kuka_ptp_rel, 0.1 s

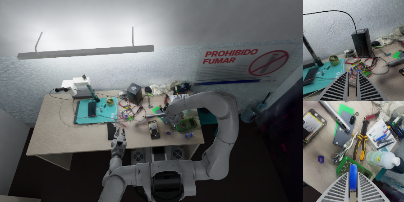R joints 64 -13 -144 -127 155 -37 -35, 420 -151 188, 32 -22 -92, 68 -63 38, 16. L joints 159 22 -19 -166 -13 27 10, 370 271 184, 93 -2 -37, -13 -95 -28, 17. Camera -146 49 1367, 53 -1 -85, -6 -100 -2

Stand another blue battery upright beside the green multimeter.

R: PTP_REL {A1 -1.00, A2 0.39, A3 0.28, A4 0.97, A5 -1.70, A6 -1.88, A7 1.40}
R: GRIP(9.6)
L: GRIP(18.1)
